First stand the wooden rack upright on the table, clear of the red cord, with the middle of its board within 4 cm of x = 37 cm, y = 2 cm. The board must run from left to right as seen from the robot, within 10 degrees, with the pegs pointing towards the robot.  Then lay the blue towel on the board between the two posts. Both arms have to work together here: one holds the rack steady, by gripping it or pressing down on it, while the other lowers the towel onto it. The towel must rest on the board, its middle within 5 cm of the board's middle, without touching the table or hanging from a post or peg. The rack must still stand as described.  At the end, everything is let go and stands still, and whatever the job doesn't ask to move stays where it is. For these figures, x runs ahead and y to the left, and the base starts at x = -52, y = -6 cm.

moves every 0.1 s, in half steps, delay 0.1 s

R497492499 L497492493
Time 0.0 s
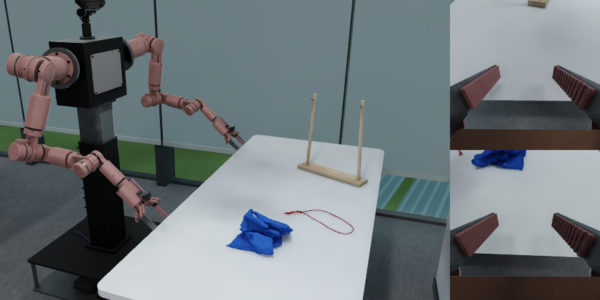C519 R444692602571566476467501406081e323637643 L523693811569568474464502407081e405637860 E500539

R490486495503504501500 L495484482
R483468496504506505500 L488470464499502496500
R479452495502506506500 L483456451497504497500
R469432492503508507500 L474446433497504497500
R459420494506512511500 L469438418495504493500
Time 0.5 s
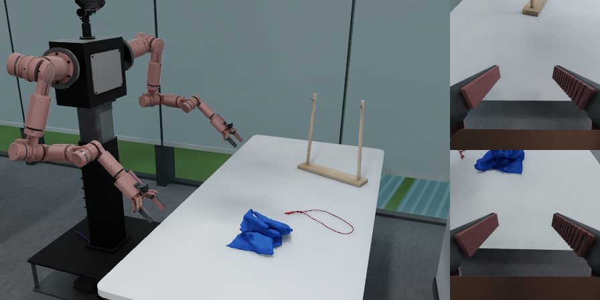C519 R439681603566571475464501407081e326637643 L518685801570566473463501407081e402637854 E500539

R452420493507514512500 L461446404493506494500
R441426492509516518500 L458456396495506493500
R450440493508514514500 L457462392495506493500
R461452493506512511500 L456464397495506493500
R470470494505510509500 L463470414496506495500e491496471
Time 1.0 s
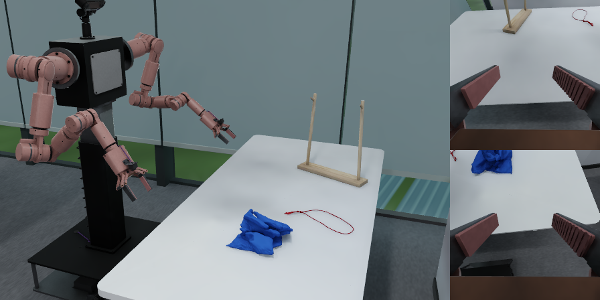C519 R425664603551582474452502412081e334636639 L507673776573560468459501409081e394637840 E500539

R485480495503506503500 L471476430497504497500e507500491
R492492497 L484482453
R497500497 L490488468497504499500
R497502497 L495492482e512502508
R497502497 L499496492e512504510
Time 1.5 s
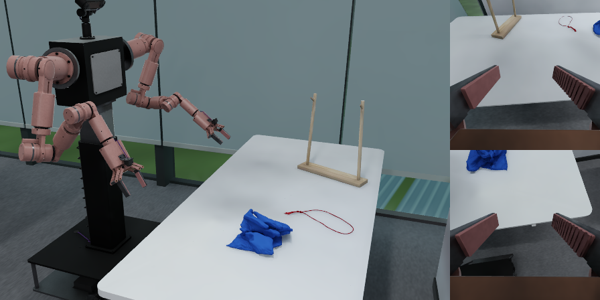C519 R424661602549583473450502413081e337635637 L502670765573558465457499410081e393637836 E500539

L502496495
R497500497 L500496496
L500498496
L500498496
L500498496
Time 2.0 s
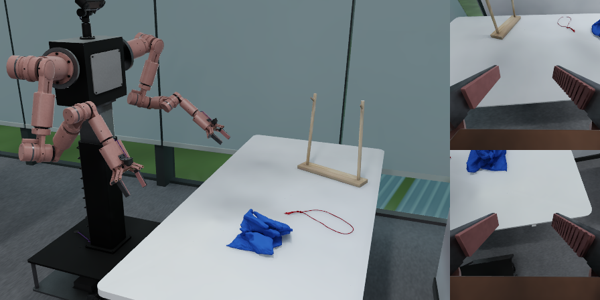C519 R424661601550583473450502414081e338635636 L502669765573558465457499410081e395637837 E500539

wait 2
B505501502
B510501504
B515502504
B518503504
B519503504
B519503504
B519503505
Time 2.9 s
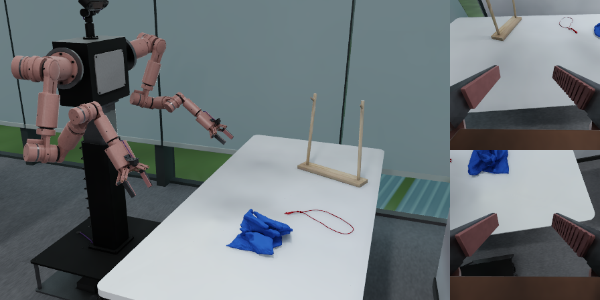C519 R430661601550583474451502413081e344635635 L508669765573558465458500409081e399637836 E500539

B519503505
B519503505
B519503505
B519503504
B519503504
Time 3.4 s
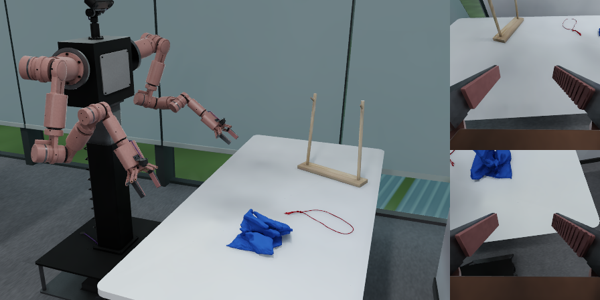C519 R438661600550583474452502413081e351635634 L514669765574558466459500409081e404637835 E500539

B519503504
B519503505
B519503505
B519503505
B519503504
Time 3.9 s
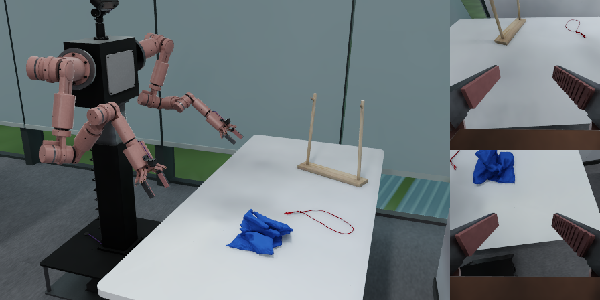C519 R446661600550583475453502412081e359635632 L520669766574558467460500408081e409637834 E500539

B519503504
B519503504
B519503505
B519503505
B519503505
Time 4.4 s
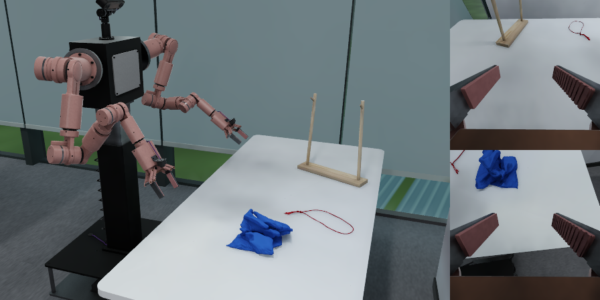C519 R454661599551583475453502412081e366635631 L526669766575558468461500408081e415637833 E500539

B519503505
B519503505
B519503504
B519503504
B519503504
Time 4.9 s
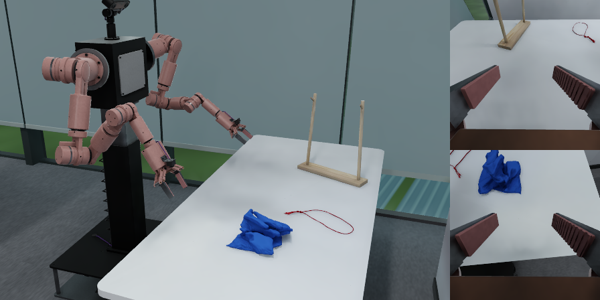C519 R462661599551583476454502411081e374635630 L532669766575558469462500408081e420637832 E500539

B519503505
B519503505
B519503505
B519503504
B519503504
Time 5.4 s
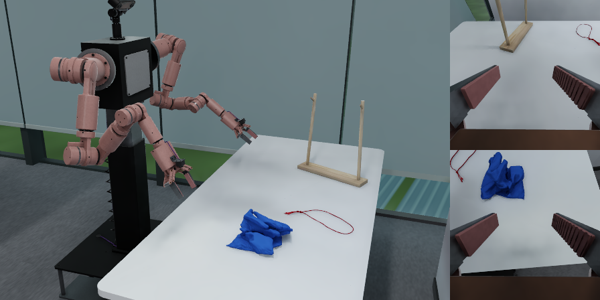C519 R470661599551583477455502410081e382635628 L538669767575558470463500407081e426637831 E500539

B519503504
B519503505
B519503505
B519503505
B519503505
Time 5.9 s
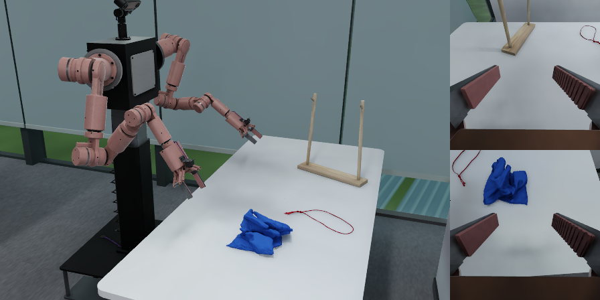C519 R478661598552583477456502410081e389635627 L544669768576558470464500407081e431637831 E500539

B519503504
B519503504
B519503504
B519503505
B519503505
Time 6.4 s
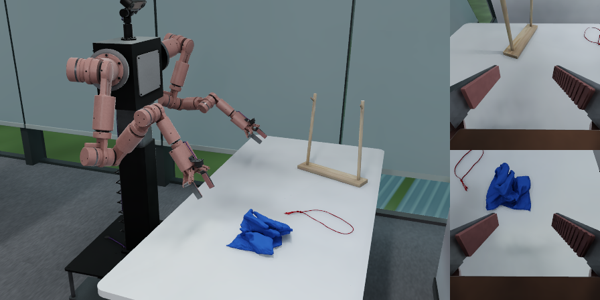C519 R486661598552583478457502410081e397635626 L551669768576558471465500406081e436637830 E500539

B519503505
B519503505
B519503504
B519503504
B519503504
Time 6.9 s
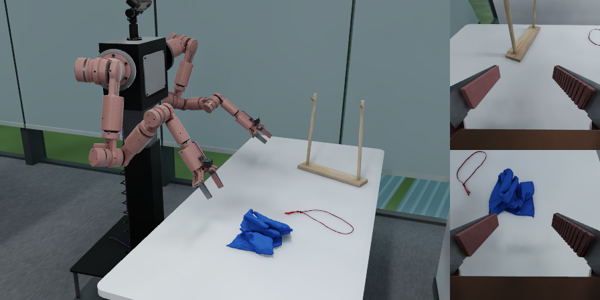C519 R494661598552583478458502409081e405635625 L557669769576558472466500406081e442637830 E500539

B519503505
B519503505
B519503505
B519503505
B519503504
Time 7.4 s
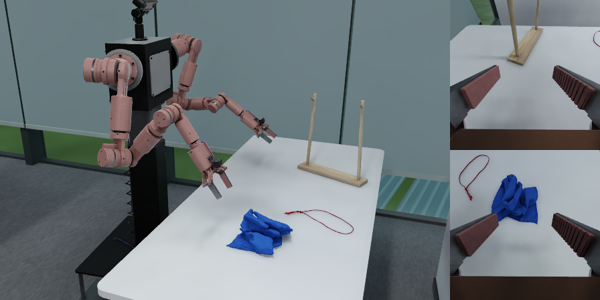C519 R502661599552583479459502409081e413635624 L563669770577558473467500406081e447637829 E500539

B519503504
B519503504
B519503505
B519503505
B519503505
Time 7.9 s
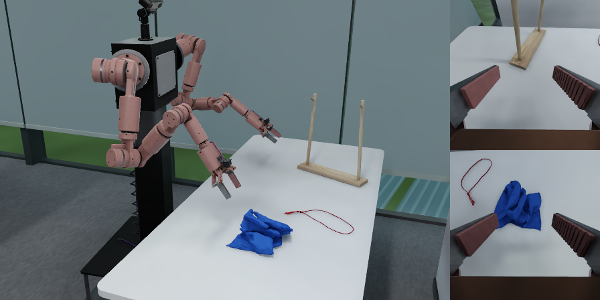C519 R510661599552583479460502408081e420635624 L569669771577558474468500405081e453637829 E500539

B519503504
B519503504
B519503504
B519503505
B519503505
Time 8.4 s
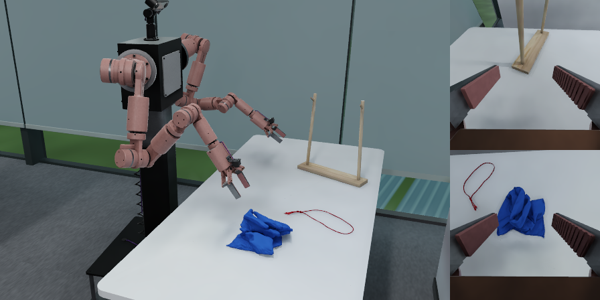C519 R518661599553583480461502408081e427635623 L575669771577558474469500405081e458637829 E500539

B514502503
B509501502
hold
hold
hold
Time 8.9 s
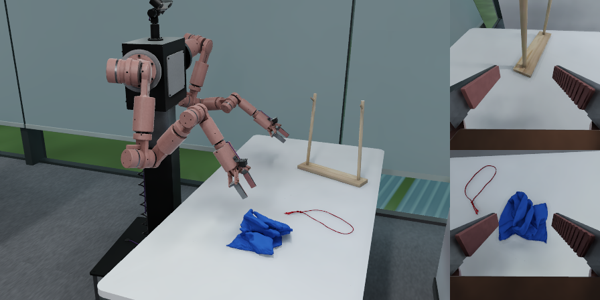C519 R522661599553583480462502408081e432635622 L578669772577558475469499405081e462637828 E500539

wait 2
L510500498
L519502495
L541506491
L558510486501498498500e567496505
L566506485e573494504
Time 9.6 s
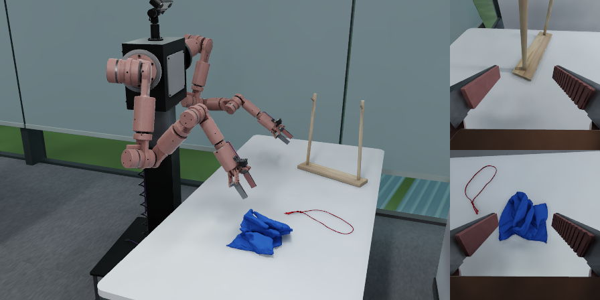C519 R522661599553583480462502408081e432635622 L586672770577558476471499404081e468636827 E500539

L568506484
L549502489
L527502494
L512500497
hold
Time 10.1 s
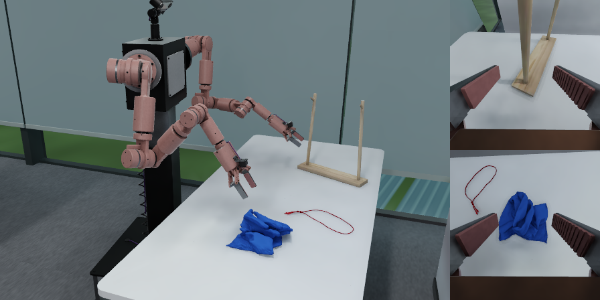C519 R523661599553583480462502408081e432635622 L597673767578558476470500405081e480634826 E500539

hold
hold
L510502498500500500493
L519504494500500500493
L537506490500500500478
L548510487500500500482
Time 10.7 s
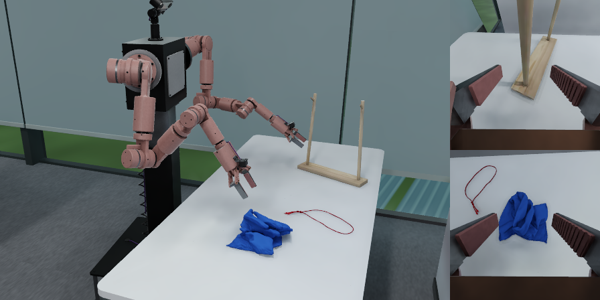C519 R523661599553583480462502408081e432635622 L601674766578558476470500405069e484633825 E500539

L540504489500500500482
L527502492500500500492
L514500497500500498460
L504500499500500500460
L500500500500500500462
